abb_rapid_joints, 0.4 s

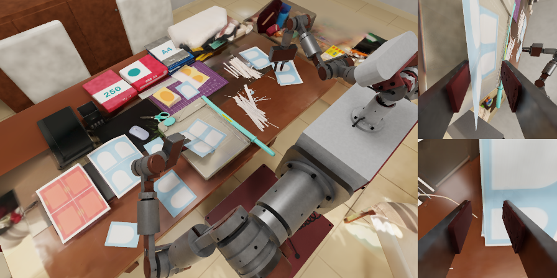R joints 147 -63 -85 -45 9 106 10, 574 -611 54, -2 -1 -100, -56 -83 2, 33. L joints -103 -64 118 -112 -68 67 -47, 481 209 135, 18 -81 -56, 12 -55 83, 32. Camera 5 505 1043, 40 -36 -84, -67 -74 1
T_ROB_R: MoveAbsJ [147.4,-62.9,-84.7,-44.9,9.3,106.4,10.2], vmax, fine, tool0;
T_ROB_R: g_MoveTo 33.0;
T_ROB_L: MoveAbsJ [-103.4,-63.9,118.0,-112.3,-67.7,66.6,-47.4], vmax, fine, tool0;
T_ROB_L: g_MoveTo 32.4;

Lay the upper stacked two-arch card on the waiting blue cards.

T_ROB_R: g_MoveTo 33.4;
T_ROB_L: MoveAbsJ [-103.2,-63.8,118.0,-112.3,-67.3,66.5,-47.3], vmax, fine, tool0;
T_ROB_L: g_MoveTo 0.0;
